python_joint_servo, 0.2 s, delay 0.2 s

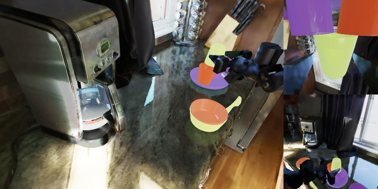R joints -29 88 30 58 -10 -179, 388 -183 135, 94 -33 0, 33 94 2, 83. Camera 188 545 427, 52 -60 -60, -75 -66 2
arm.servo_j([-0.513, 1.528, 0.522, 1.004, -0.178, -3.122])
arm.gripper.move(0.083)

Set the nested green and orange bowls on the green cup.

arm.servo_j([-0.526, 1.383, 0.492, 0.894, -0.192, -3.126])
